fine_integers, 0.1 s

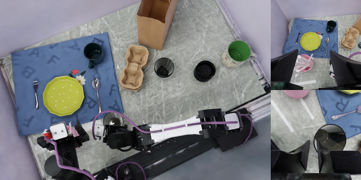R 182 205 97, 46 52 -72, 84 -52 15, 21. L 242 328 375, 94 -11 -32, -12 -99 0, 87. Camera 66 139 1309, 20 -8 -98, -42 -91 -1
18184,20494,9689,-23339,-13900,-10388,2123,24214,32823,37505,24943,-1469,17943,8720

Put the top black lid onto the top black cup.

18627,19446,14611,-23479,-13457,-10484,2172,24224,32831,37495,24944,-1463,17964,8720
